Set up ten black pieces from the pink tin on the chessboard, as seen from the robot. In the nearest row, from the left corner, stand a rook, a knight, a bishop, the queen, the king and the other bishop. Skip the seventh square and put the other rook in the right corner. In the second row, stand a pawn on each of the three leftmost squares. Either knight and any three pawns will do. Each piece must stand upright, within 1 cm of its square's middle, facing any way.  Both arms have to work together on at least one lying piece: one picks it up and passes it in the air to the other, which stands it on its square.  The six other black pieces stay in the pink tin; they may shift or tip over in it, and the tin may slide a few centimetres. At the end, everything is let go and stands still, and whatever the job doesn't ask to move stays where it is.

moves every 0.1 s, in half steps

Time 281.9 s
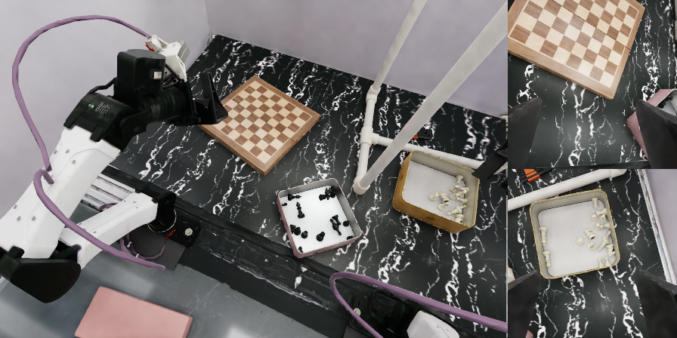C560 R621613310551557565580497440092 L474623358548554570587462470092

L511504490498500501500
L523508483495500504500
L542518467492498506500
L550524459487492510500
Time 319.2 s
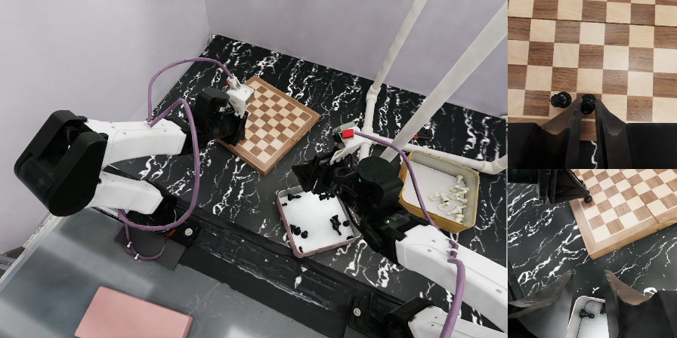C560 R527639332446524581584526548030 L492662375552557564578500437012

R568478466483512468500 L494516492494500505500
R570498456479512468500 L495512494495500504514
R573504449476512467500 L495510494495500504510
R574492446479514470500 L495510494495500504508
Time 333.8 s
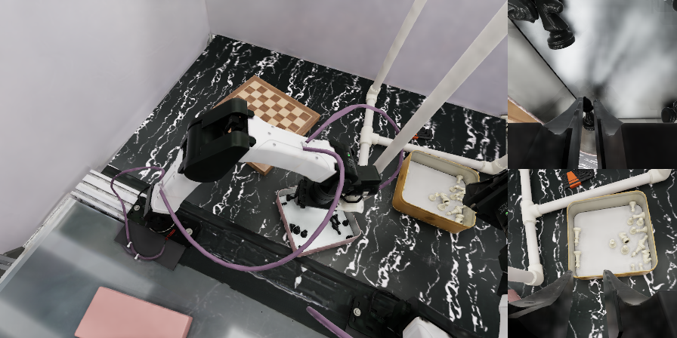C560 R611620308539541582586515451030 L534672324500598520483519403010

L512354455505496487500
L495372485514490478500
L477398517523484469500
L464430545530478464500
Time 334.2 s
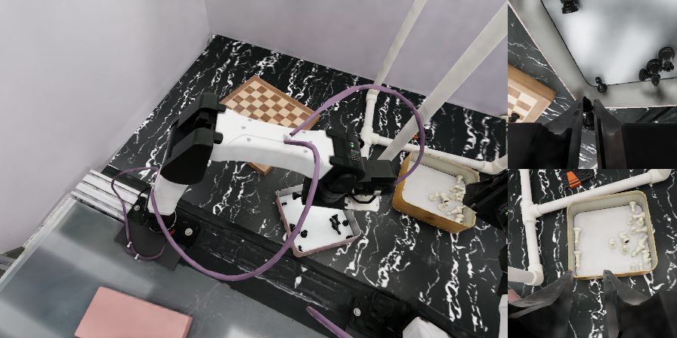C560 R611620308539541582586515451030 L533656320511596524487525404010

L466454560534474460500
L481464564536472450500
L489468567537470446500
L493468570537468441500
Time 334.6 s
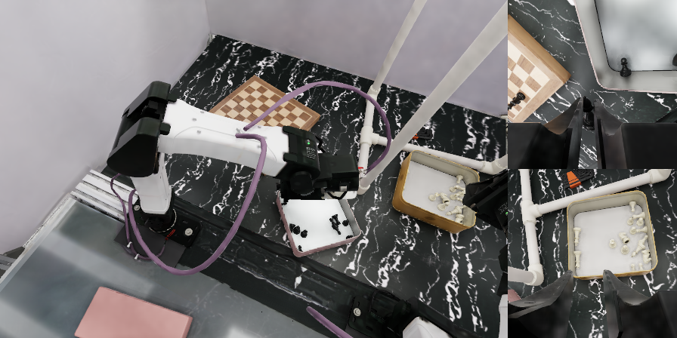C560 R611620308539541582586515451030 L523653327522589539500540408010

L498464572536466439500
L503466573535466438500
L506468574532464437500
L508470575532464437500
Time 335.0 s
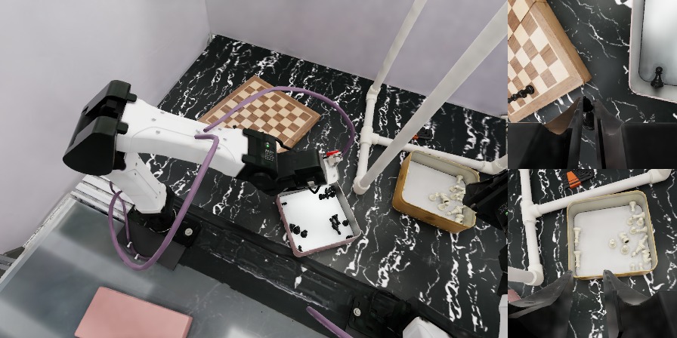C560 R611620308539541582586515451030 L517653335535577554520550416010

L510468575532462437500
L513466576532460437500
L513464576530460436500
L510460579530458436500
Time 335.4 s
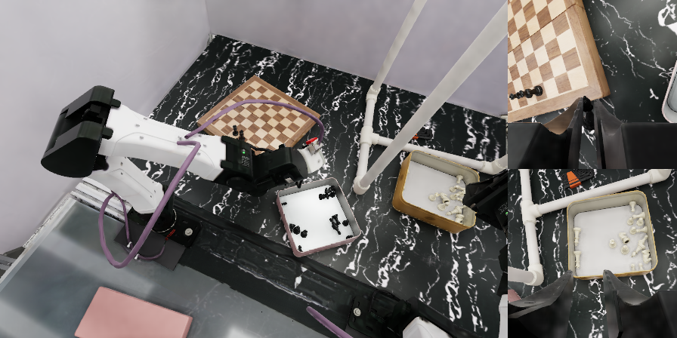C560 R611620308539541582586515451030 L514654343541561568542553427010

L508458580530458436500
L507452581530456436500
L504450580530456436500
L498448580530456436500
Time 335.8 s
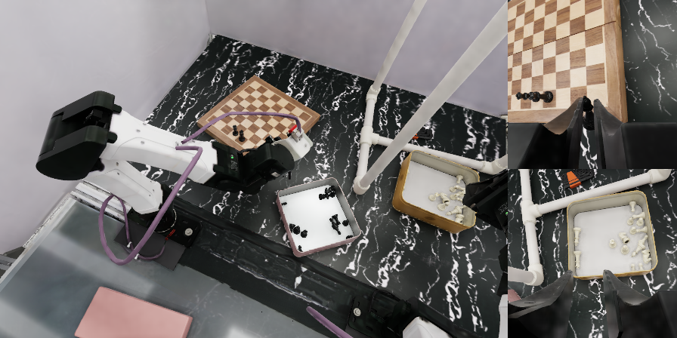C560 R611620308539541582586515451030 L512654353540544581565549441010

L490446579530454436500
L480444575529454438500
L472444573530454440500
L459450568529454445500
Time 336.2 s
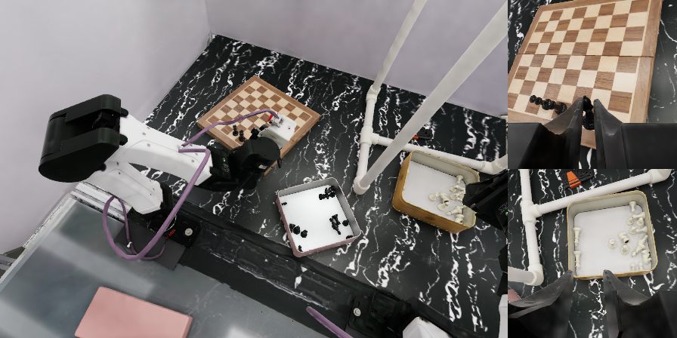C560 R611620308539541582586515451030 L507650362532525591584537461010

L448456564528452447500
L449478552524458452500
L455494541521464455500
L470500530516472464500
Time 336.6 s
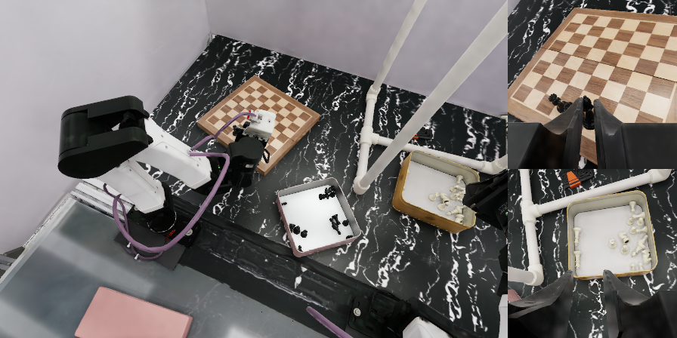C560 R611620308539541582586515451030 L498653368518513597594526479010

L485502520513480472500
L497496517511486475500
L500502513509490481500
L498508510507492486500
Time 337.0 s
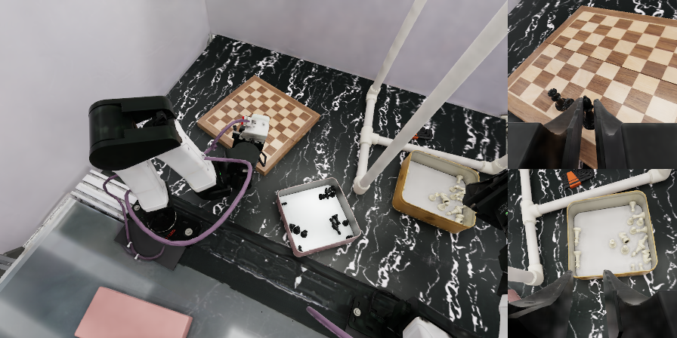C560 R611620308539541582586515451030 L497655369515509598597520483010

L498506510506494489500
L500506509506494489500
L500504509504494489500
L501506511505494491500
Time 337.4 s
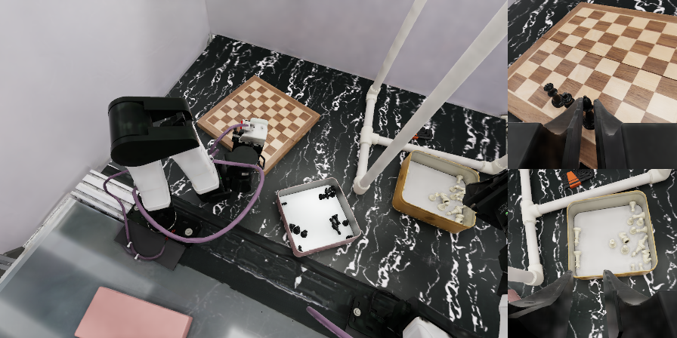C560 R611620308539541582586515451030 L497658369515508599597518484010

L500506509503494492500
L500504509503494492500
L500498509504494494500
L500494509503494492500
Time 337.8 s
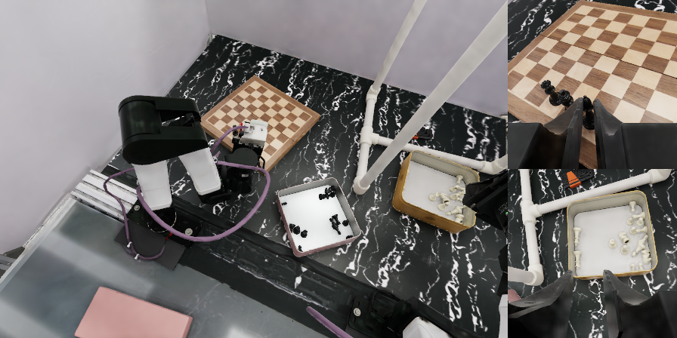C560 R611620308539541582586515451030 L497660369515508599597518484010

L498494510504494494500
L497494508502494495500
L497496508502494495500
L499496507503494497500
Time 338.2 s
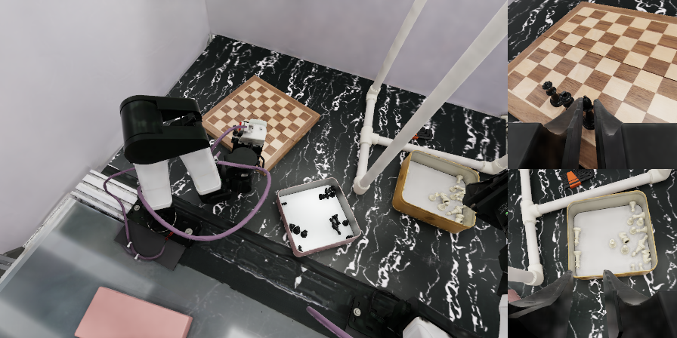C560 R611620308539541582586515451030 L497659370513507599598516486010

L501498506
L503496503
L505492502
L505492502
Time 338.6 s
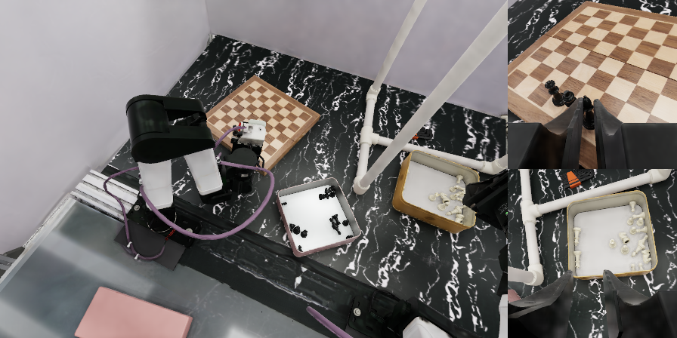C560 R611620308539541582586515451030 L496660370512506599598516487010

L507494501
L505496502
L504498500
hold
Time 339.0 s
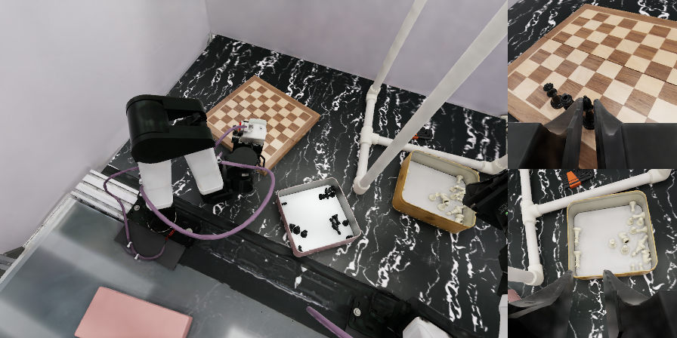C560 R611620308539541582586515451030 L497659371512506599598515488010

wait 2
L500504500499502503500
L499508498498502505500
L499514498497502508500
L499520498496502511500
L499522498494502511500
L498524496495502513500
L500522496496502511512
L499518498497502508512
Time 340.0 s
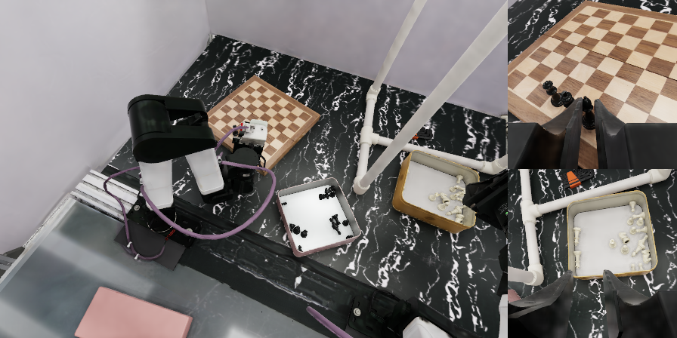C560 R611620308539541582586515451030 L497661371511507599598518487016

L501516497497502508510
L501510497498502505500
L501510497
L501510497
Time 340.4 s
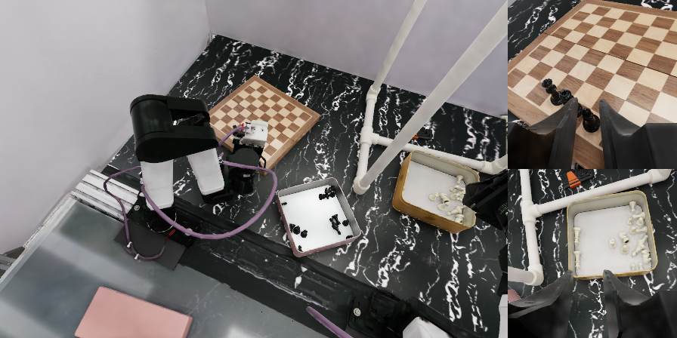C560 R611620308539541582586515451030 L497661370511507599597519487021

L502490499499502498500
L504470500502502490500
L508440498502502490500
L510416498502504490500
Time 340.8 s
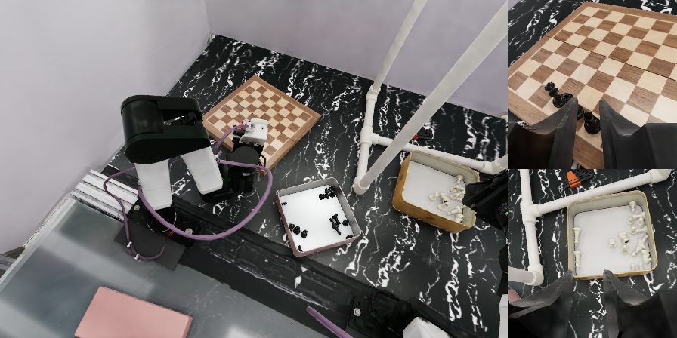C560 R611620308539541582586515451030 L497659370511507599597519487021

L532432488495514504500
L549464477487524519500
L560512463477534535500
L564540453472540544500
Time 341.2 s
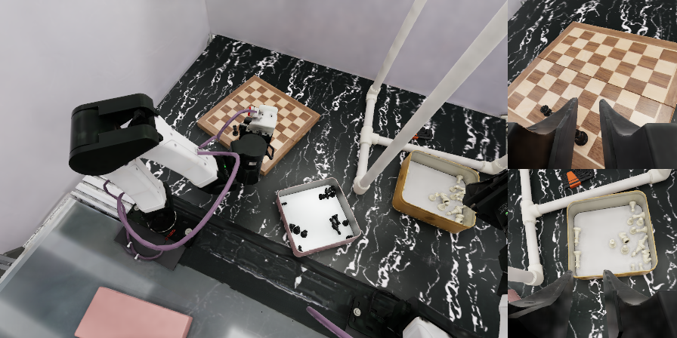C560 R611620308539541582586515451030 L503647369518508598597518481021

L555546442470542545500
L546542437468540541500
L535536433468538539500
L527530430467536537500
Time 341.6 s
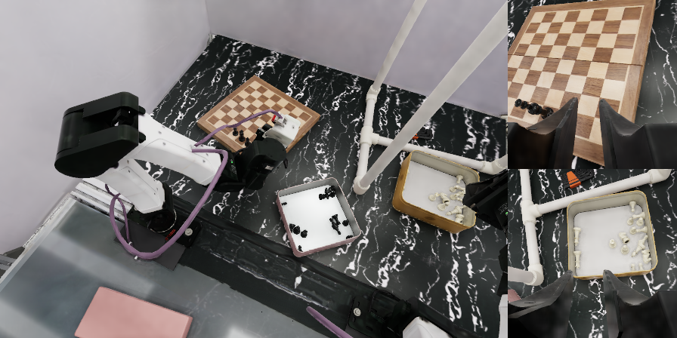C560 R611620308539541582586515451030 L512652361534528589584534457021

L517526428465534538500
L510526427463532539500
L504522428463530539500
L499518428461528540500
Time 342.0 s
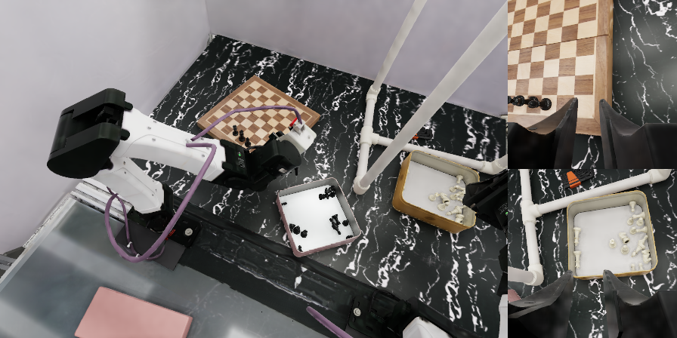C560 R611620308539541582586515451030 L517654352541548577568540439021

L497514427462524542500
L497512427460522543500
L496516429459520545500
L490522430459518550500
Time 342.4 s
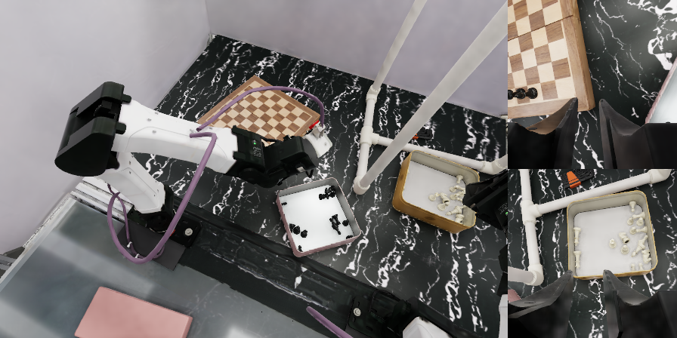C560 R611620308539541582586515451030 L520653343539567563553539425021

L490520432459516550500
L492514431458514548500
L496512434456512549500
L497510435456510549500
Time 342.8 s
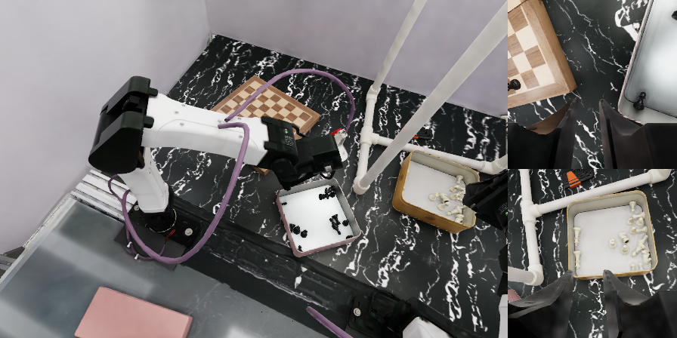C560 R611620308539541582586515451030 L524654335527584546539534415021

L494510434455508550500
L489510433455506550500
L482506429455504550500
L478500429455502550500
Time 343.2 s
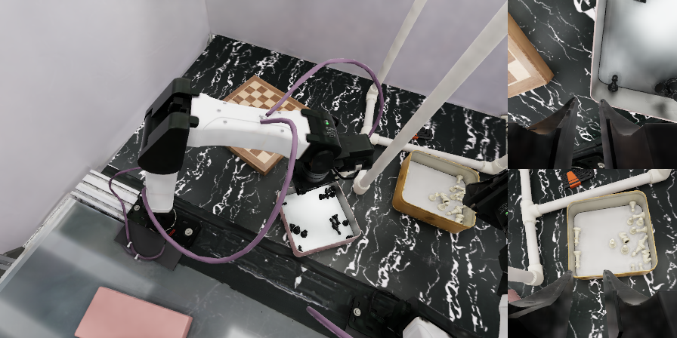C560 R611620308539541582586515451030 L529655328511595528529524407021

L471514443464500541500
L465526459475498531500
L461532472482498524500
L469530481488498517500
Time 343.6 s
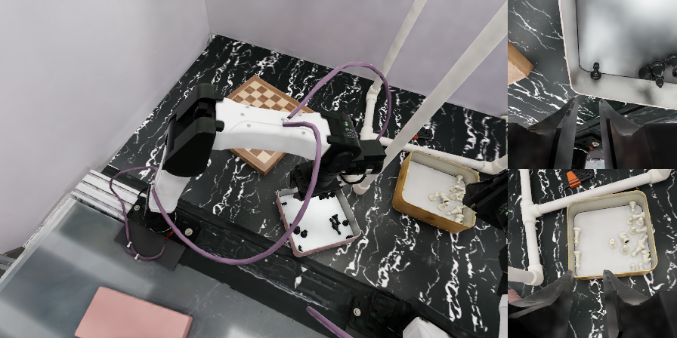C560 R611620308539541582586515451030 L528657323500599517526516405021

L474530486491496513500
L474534488492498512500
L480534490492498512500
L484532490493498510500
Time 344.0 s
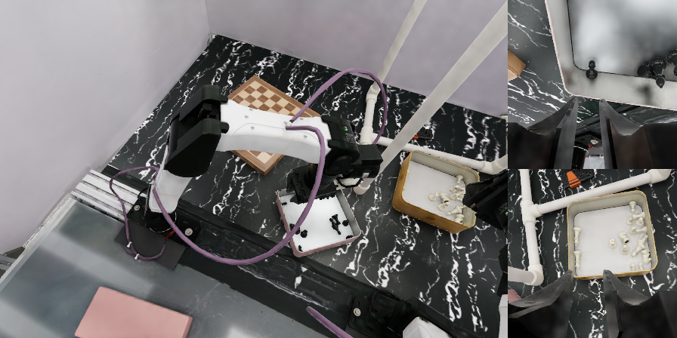C560 R611620308539541582586515451030 L526660322496599514526515404021

L488532492495498509500
L486526493494498507500
L487520495496498506500
L487514495496498506500
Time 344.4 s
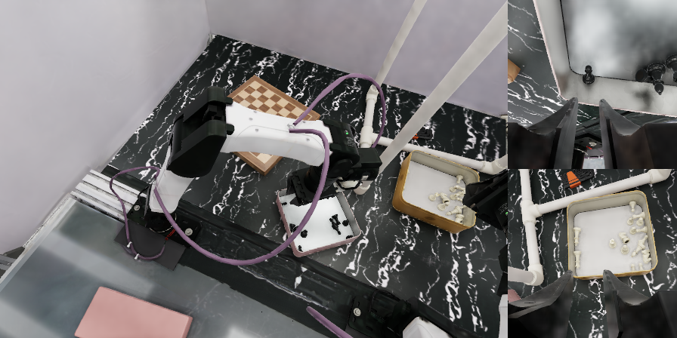C560 R611620308539541582586515451030 L526663321495599513526514404021

L485512496496498506500
L485512496496498506500
L485512496496498506500
L486510498498498505500
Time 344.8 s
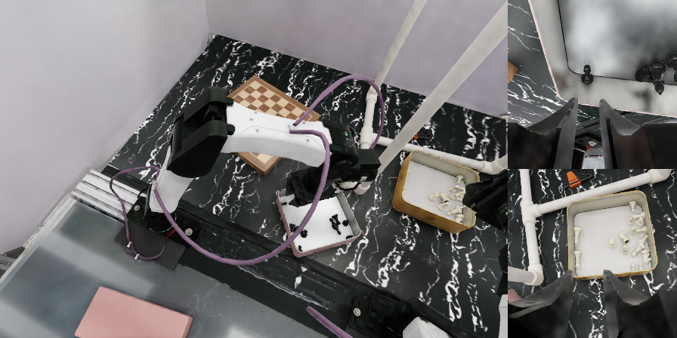C560 R611620308539541582586515451030 L525664321494599512525513404021

L491506500
L496504500
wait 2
L499506503
L498512505
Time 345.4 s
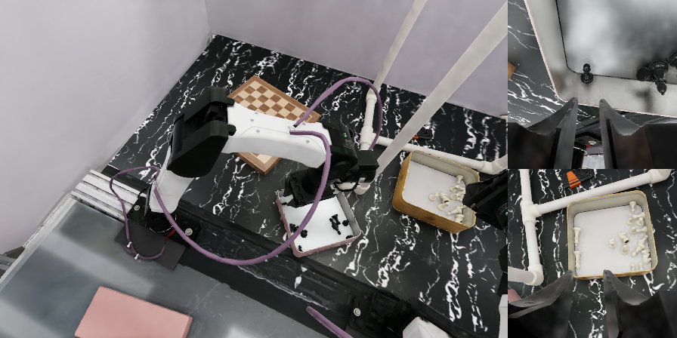C560 R611620308539541582586515451030 L525664321493599512526513404021

L500524509500496500500
L501534511
L504538509
L505536506
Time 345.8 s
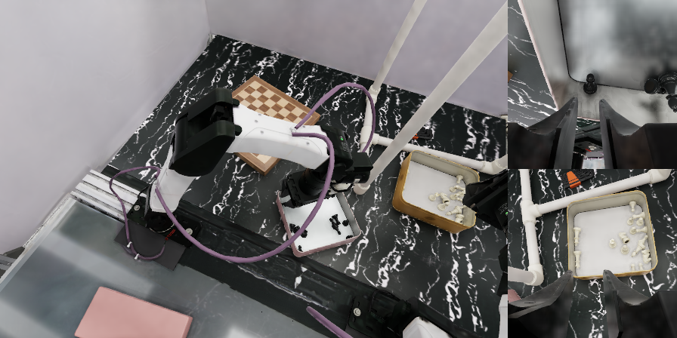C560 R611620308539541582586515451030 L523670322491599511527513405021

L509530505
L510518502
L508514503
L508514503
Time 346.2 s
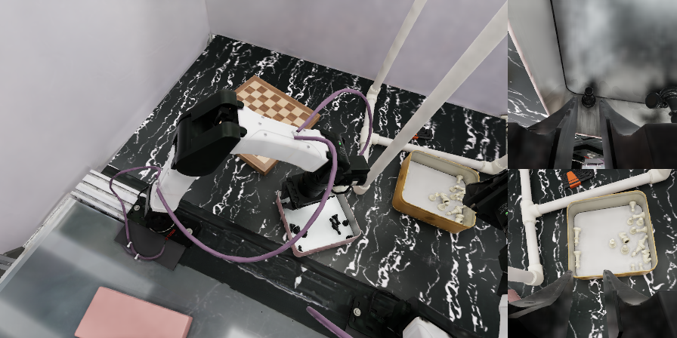C560 R611620308539541582586515451030 L524673322492599511528513405021

L504516505
L504518505
L504518505
L505512502
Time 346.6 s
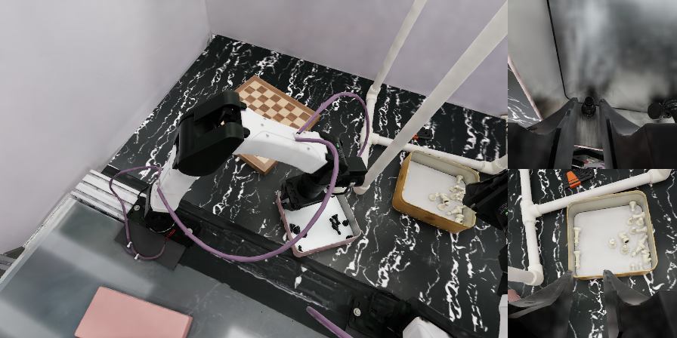C560 R611620308539541582586515451030 L524676323492599511528513405021

L505506502
L504502500
hold
hold
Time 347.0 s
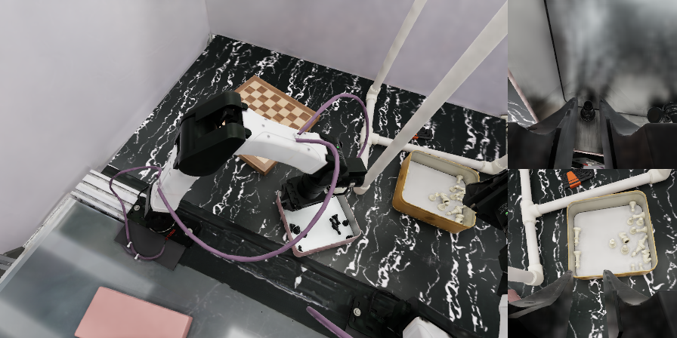C560 R611620308539541582586515451030 L524676323492599511528513405021

hold
hold
L501500502502502499485
L500498500502502499485
L500498500502502499490
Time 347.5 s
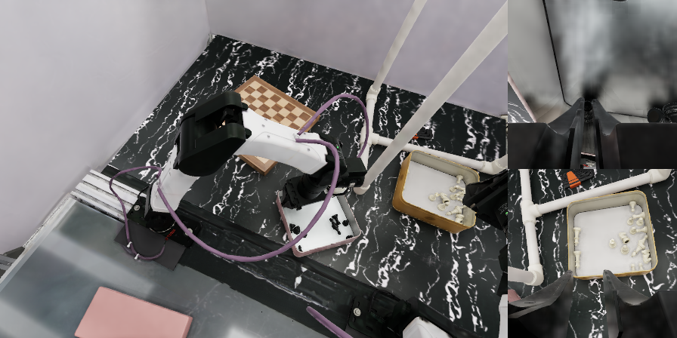C560 R611620308539541582586515451030 L524677323493599511528513405008

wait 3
L504484498
L506472495
L516440488
L525408482502500495500
L529380482505500487500
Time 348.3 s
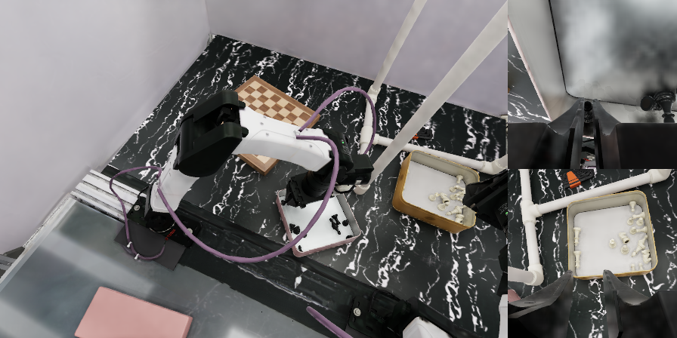C560 R611620308539541582586515451030 L527670322495599512527513405008

L519368484505498482500
L487390515512492473500
L466406546517488461500
L465436549517490466500
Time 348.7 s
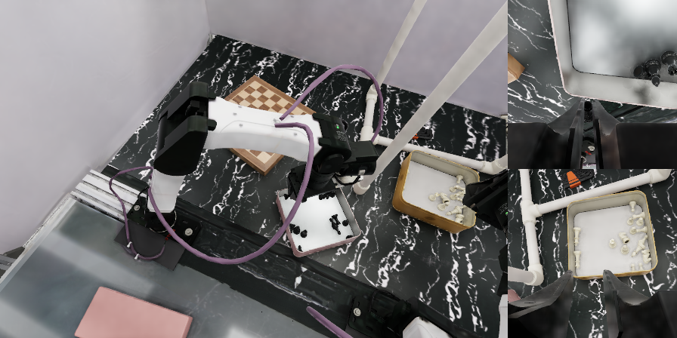C560 R611620308539541582586515451030 L525658323505599515528513405008

L471456566520488462500
L487474577522490457500
L486488566519492465500
L488478574522492457500
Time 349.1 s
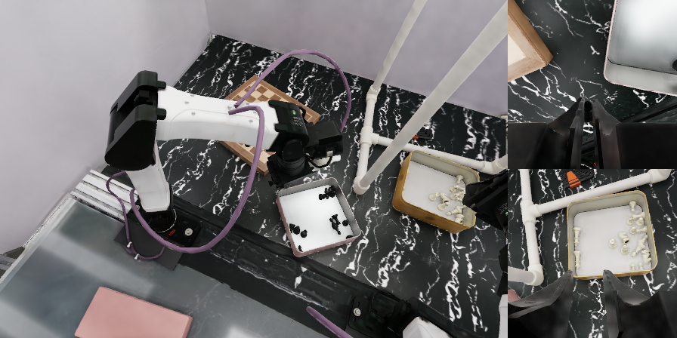C560 R611620308539541582586515451030 L517656331517596522535515408008

L498466580525494449500
L498472572523494454500
L494466578524494452500
L500464581527494448500
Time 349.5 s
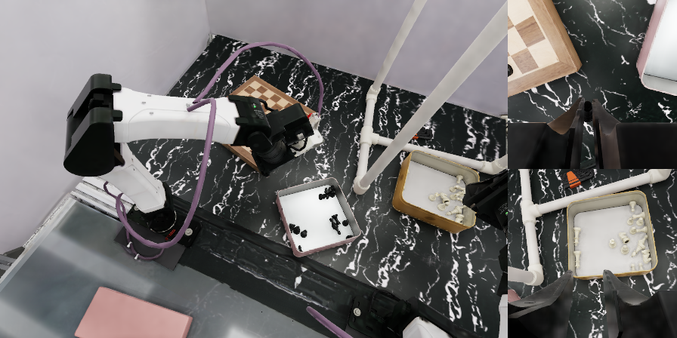C560 R611620308539541582586515451030 L511655341532589531541516410008

L500472571524496456500
L497466574525496453500
L502460576525498449500
L502466565520500453500
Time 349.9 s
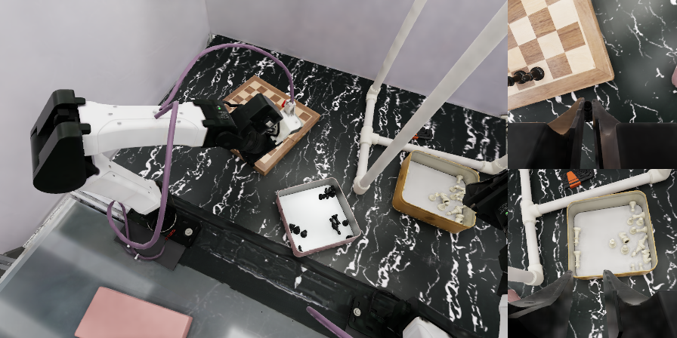C560 R611620308539541582586515451030 L504655351544580541548518414008

L498460572523500450500
L502454576526502446500
L506460566523502454500
L501454570526502451500
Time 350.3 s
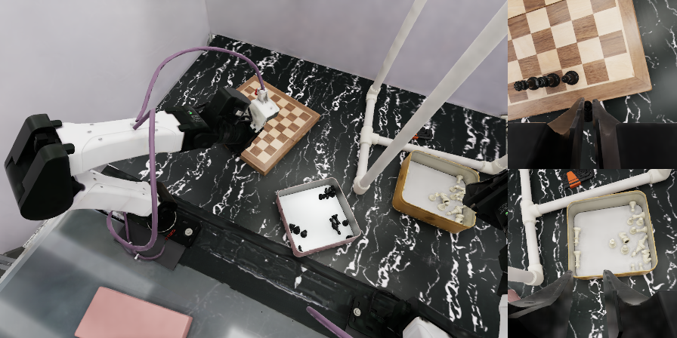C560 R611620308539541582586515451030 L498655361553569550555516418008

L503448573528504447500
L503454563526506452500
L496446572530504451500
L501438574535508446500
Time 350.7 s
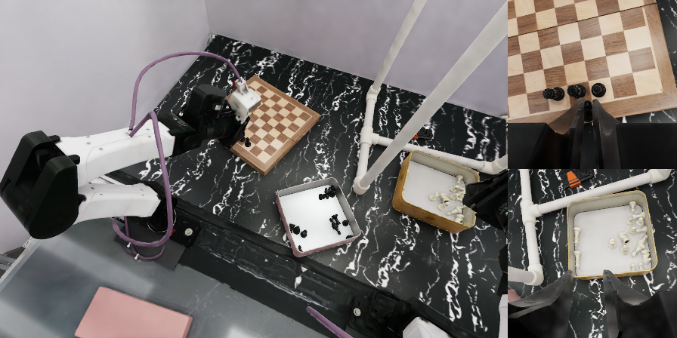C560 R611620308539541582586515451030 L493655370561555556561512422008

L503440565531508453500
L495438571535506451500
L498434572536508448500
L501442559533510456500
